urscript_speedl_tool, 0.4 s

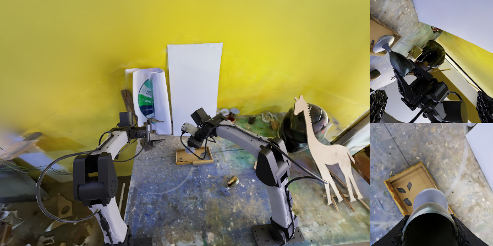R 24 672 482, -42 88 23, 44 -2 90, 41. L -129 602 508, 88 32 34, -2 -71 71, 93. Camera 810, -1 73 68, 100 2 0

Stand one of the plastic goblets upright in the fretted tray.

speedl(in_tool([-0.001, 0.004, -0.001, 0.01, 0.01, 0.00]), a=5) # right
rq_move(161) # right
speedl(in_tool([-0.005, 0.002, -0.002, -0.01, -0.01, 0.01]), a=5) # left
rq_move(0) # left
